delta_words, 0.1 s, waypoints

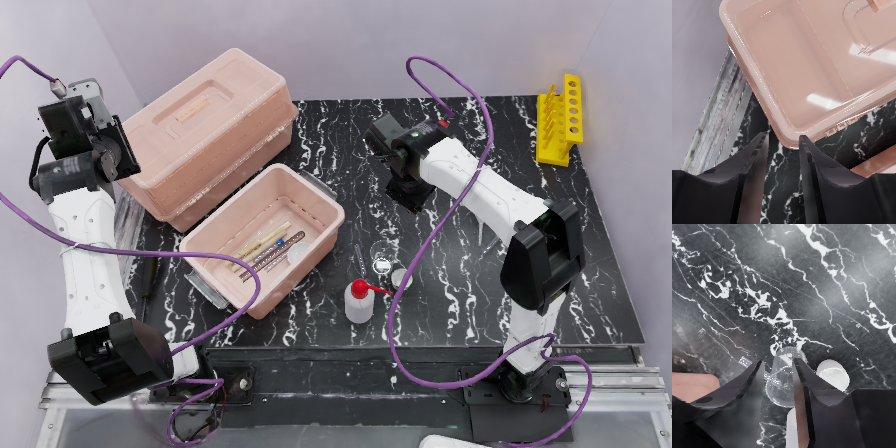R 125 785 504, 25 90 37, 76 5 -65, 22. L -411 644 516, -26 59 76, 94 -1 34, 26. Camera 941, -3 86 50, 100 3 0

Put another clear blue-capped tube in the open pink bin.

R right 32 down 1 away 6 tipaway 3 ccw 2 tipleft 2 open 7 L right 1 cw 1 open 1
